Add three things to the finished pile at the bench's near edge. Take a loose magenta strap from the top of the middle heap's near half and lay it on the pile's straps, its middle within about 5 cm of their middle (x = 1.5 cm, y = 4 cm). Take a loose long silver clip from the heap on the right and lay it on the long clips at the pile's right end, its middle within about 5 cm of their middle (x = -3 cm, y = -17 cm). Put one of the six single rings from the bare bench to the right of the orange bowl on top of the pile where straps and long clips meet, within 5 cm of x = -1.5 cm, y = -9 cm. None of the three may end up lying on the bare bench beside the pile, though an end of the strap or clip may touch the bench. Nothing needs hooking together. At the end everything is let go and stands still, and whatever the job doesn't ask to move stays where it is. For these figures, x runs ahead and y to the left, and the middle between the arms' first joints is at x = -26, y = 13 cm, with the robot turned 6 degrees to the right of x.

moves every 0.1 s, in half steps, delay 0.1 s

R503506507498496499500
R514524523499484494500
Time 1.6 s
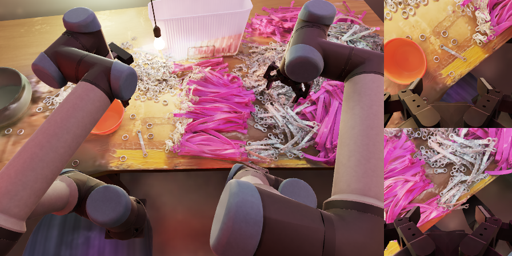C559 R566659372501600498578498438085 L429659370501600499576499435085

R528552550495468490500
R541586578490448482500
R550624602485428474500
R552656617481412470500
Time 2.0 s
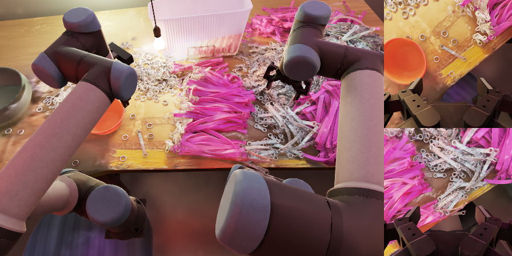C559 R569664377505600497584494447085 L429659370501600499576499435085

R549682622476400466500
R539700619473394464500
R529706608470394465500
R518702589468398464500
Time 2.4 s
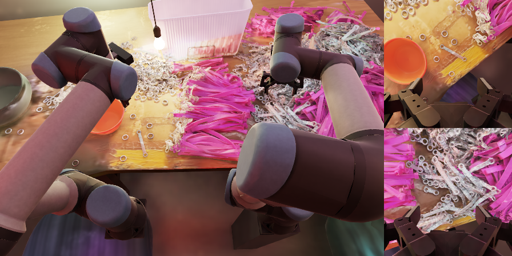C559 R576683392521598494596479484085 L429659370501600499576499435085

R509686569469408467500
R503658549473422471500
R498620529478442479500
R498580515485462486500
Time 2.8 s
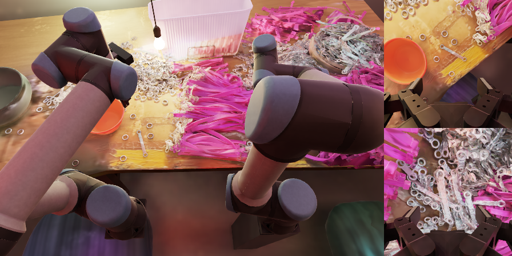C559 R578705402537593494591466524085 L429659370501600499576499435085

R497550505491478492500
R498528499493490496500
R498518496497496498500
R499512494
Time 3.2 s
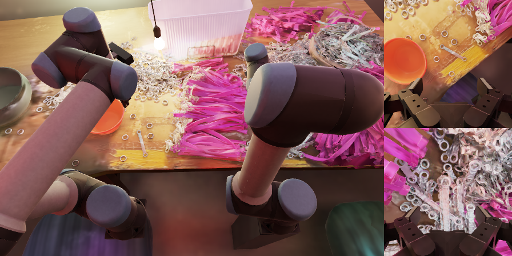C559 R577712404542591495585463536085 L429659370501600499576499435085

R499508494
R499506494
R498504496
hold
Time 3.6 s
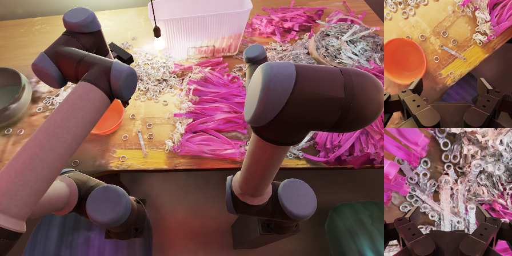C559 R577713404542591494585463537085 L429659370501600499576499435085

hold
hold
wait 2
R504510500500500500460
R509522501500500500460
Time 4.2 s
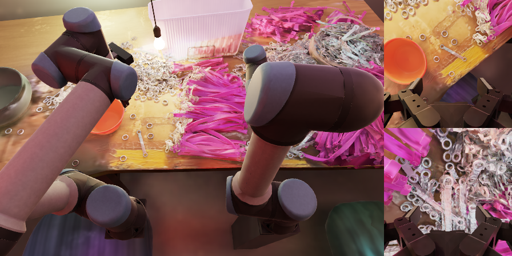C559 R577713403542591494585463537085 L429659370501600499576499435085

R511526502500500500460
R514532500
R517536499500500500460
R517530499500500500470
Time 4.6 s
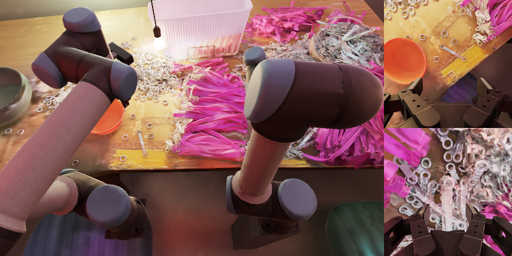C559 R578715403542591494585463537056 L429659370501600499576499435085

R516528501500500500481
R514524500500500500481
R512520500500500500492
R510516499
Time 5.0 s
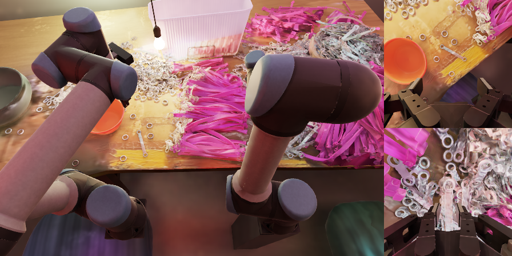C559 R579719403542591494585463538026 L429659370501600499576499435085

R507512500
R507508500
R504504500
R504502500
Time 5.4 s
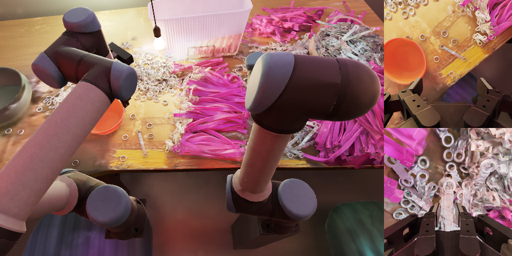C559 R580721403542591494585463538026 L429659370501600499576499435085

R504502500
R504502500
R504502500500500500474
R502500501500500500474
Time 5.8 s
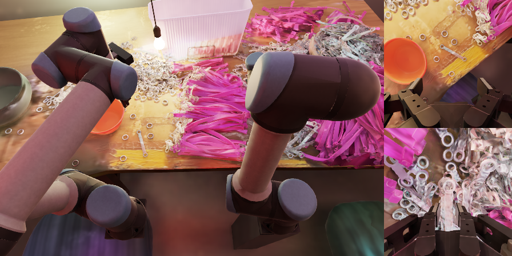C559 R580721403542591494585463538026 L429659370501600499576499435085

R502500501500500500474
hold
R500500500500500500487
R500500500500500500487
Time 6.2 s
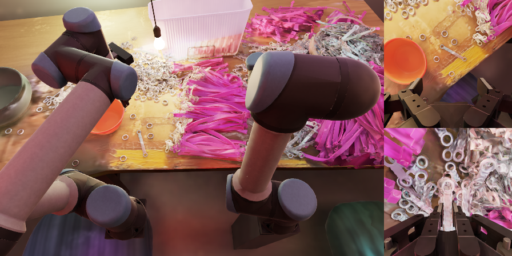C559 R581721403542591494585463538013 L429659370501600499576499435085

R500500500500500500487
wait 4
R497492501
R494484501
R492478502
R489470503
R489462503
R487456502
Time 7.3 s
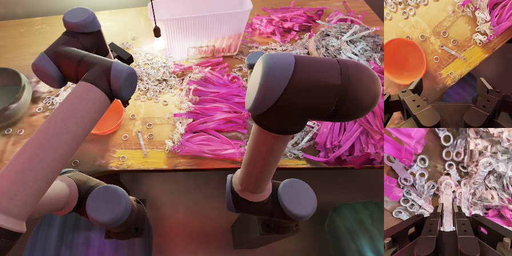C559 R580720403542591493585464538013 L429659370501600499576499435085

R486452500
R486448500
R486450500
R490460501
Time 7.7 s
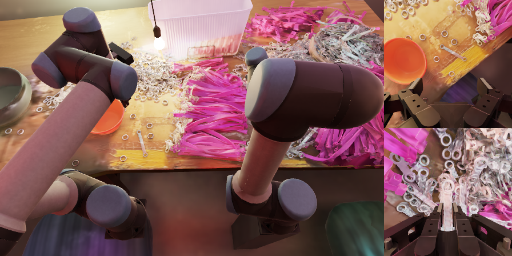C559 R579716403542591493585464538013 L429659370501600499576499435085

R492472502
R494482501
R496488502
R496490502502500501489
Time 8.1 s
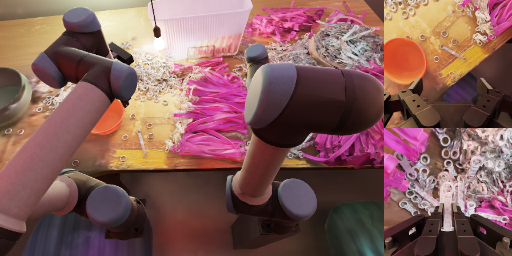C559 R578712402542591493585464538012 L429659370501600499576499435085

R498492503502500501487
R498494503502500501487
R498496503502500501487
hold
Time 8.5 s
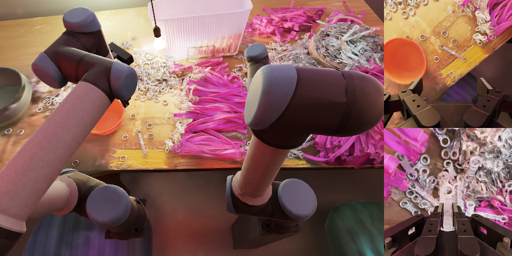C559 R578711403542591494585464537013 L429659370501600499576499435085

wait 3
R500500496498498499490
R500500481495492504490
R498500461492484509490
R495500436488474516490
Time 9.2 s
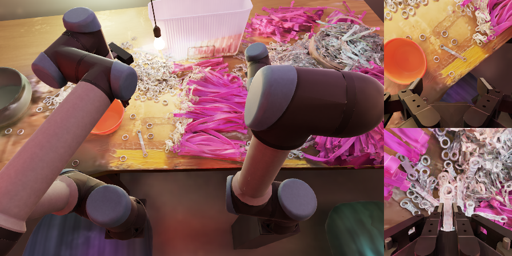C559 R578711403541591494585464538013 L429659370501600499576499435085

R489502411483464523490
R484504389481456531490
R476508372481446535490
R468514362483440539490
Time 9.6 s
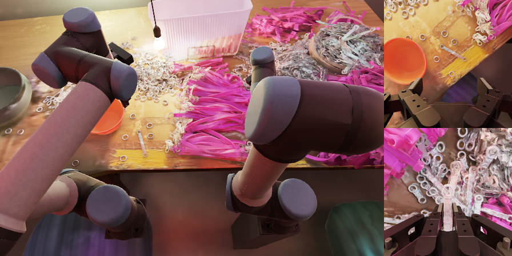C559 R576710394534594494582474551013 L429659370501600499576499435085

R459520357485436540490
R451526359489432540490
R445532365493432541490
R441536376497434538490
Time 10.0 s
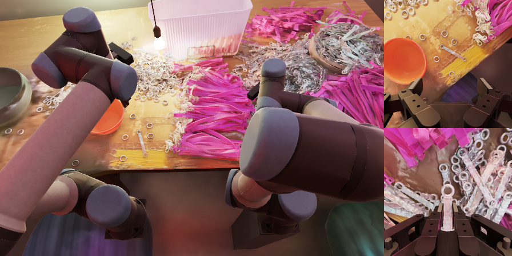C559 R572711378520598495568490572013 L429659370501600499576499435085

R440538388500438533490
R443538406503446530490
R452534423504456524490
R464528445504468517490
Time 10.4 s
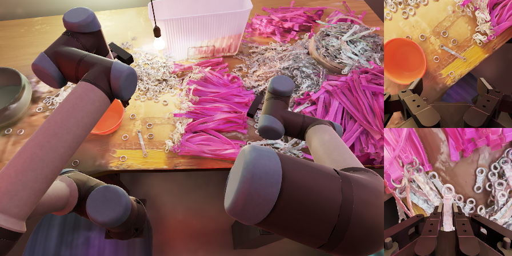C559 R566715365507600498550498587013 L429659370501600499576499435085

R477520462503480511490
R486514477500488507490
R492510486500494504490
R496508491
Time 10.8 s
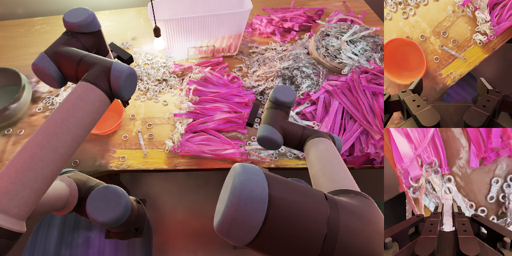C559 R562717360501600501538499592013 L429659370501600499576499435085

R498506492
R500506493
R500504496
hold
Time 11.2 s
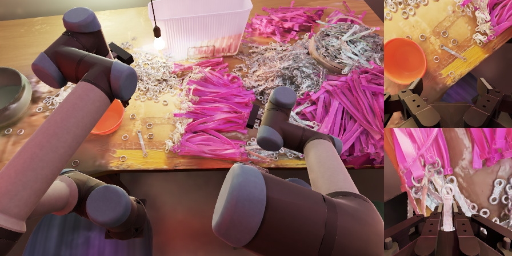C559 R561718359500600501537500593013 L429659370501600499576499435085

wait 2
R499512502
R499524502
R499532502
R499536502
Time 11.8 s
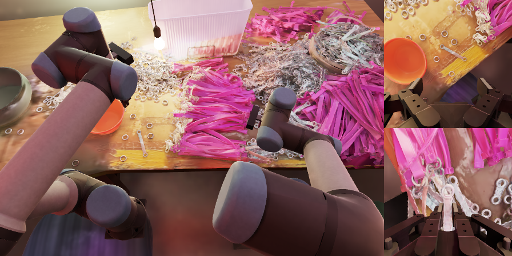C559 R561719358499600500538500593013 L429659370501600499576499435085

R500534500
R500528500
R500522500
R499516502
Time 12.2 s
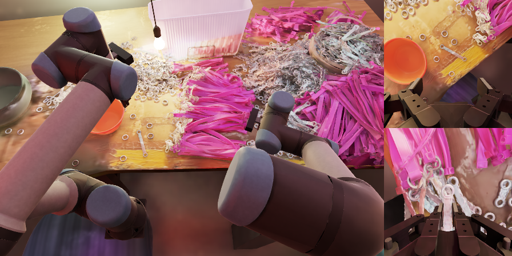C559 R561723358499600500538500593013 L429659370501600499576499435085

R501510503
R501506503
hold
R501502503501500498519
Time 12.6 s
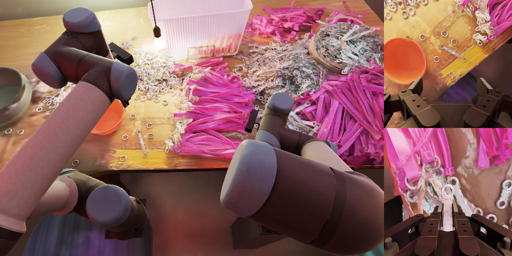C559 R561725358499600500538500593013 L429659370501600499576499435085

R500500500501500498519
R500500500501500498519
R500500500500500500519
R500500500500500500513
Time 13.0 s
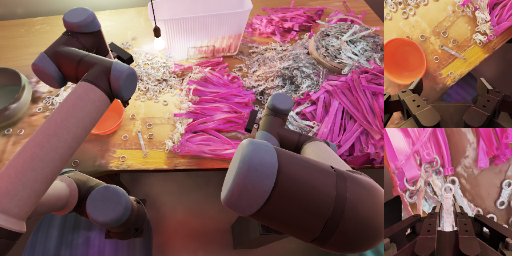C559 R561725358500600500538500593025 L429659370501600499576499435085

hold
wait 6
R500488500
R500476500
R499464502
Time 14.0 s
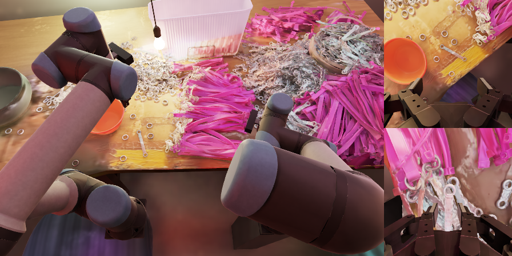C559 R561725358500600500538500593032 L429659370501600499576499435085

R501464503
R501460503
R501458503
R501454503
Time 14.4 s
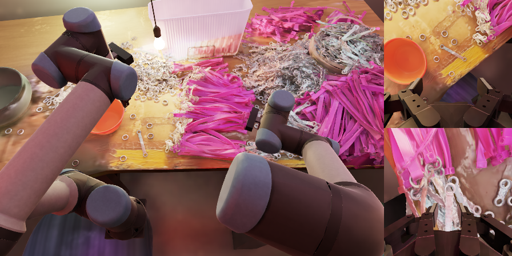C559 R561721358500600500538500593032 L429659370501600499576499435085

R501460503
R501470503
R501480503
R501488503
